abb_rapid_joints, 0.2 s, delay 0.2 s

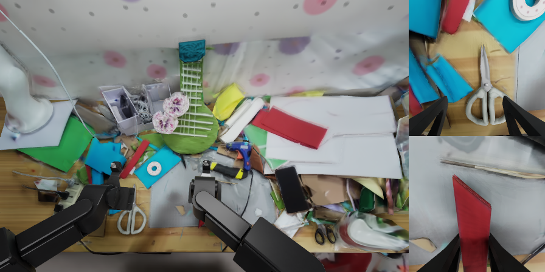R joints -61 13 82 -62 -79 -52 72, 526 -98 35, -1 -2 -100, -6 -100 2, 32. L joints 69 -31 -92 80 92 45 -58, 519 180 72, 13 -3 -99, -7 -100 2, 69. Camera 384 -88 836, 43 -1 -90, 0 -100 1
T_ROB_R: MoveAbsJ [-61.4,13.5,82.5,-62.2,-78.6,-51.8,72.2], vmax, fine, tool0;
T_ROB_R: g_MoveTo 32.3;
T_ROB_L: MoveAbsJ [68.7,-30.8,-92.3,79.9,91.9,45.0,-58.3], vmax, fine, tool0;
T_ROB_L: g_MoveTo 69.2;

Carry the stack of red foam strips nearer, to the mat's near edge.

T_ROB_R: MoveAbsJ [-62.0,19.0,85.9,-68.5,-80.6,-54.1,70.3], vmax, fine, tool0;
T_ROB_R: g_MoveTo 26.1;
T_ROB_L: MoveAbsJ [68.0,-38.6,-91.9,90.5,88.0,43.5,-51.5], vmax, fine, tool0;
T_ROB_L: g_MoveTo 69.9;
